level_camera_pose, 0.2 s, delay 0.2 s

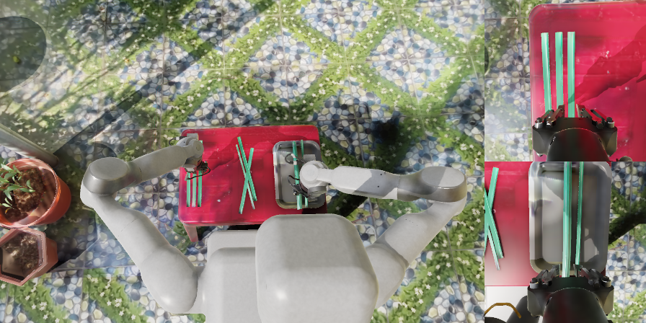R 222 1345 277, 0 100 -1, 100 0 6, 28. L -198 1418 385, 0 100 0, 100 0 3, 23. Camera 1433, -1 96 29, 100 1 0
R556836319500600499600500506028 L450854346500600500600500503023

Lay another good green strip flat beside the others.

L451852347500600500600500503024
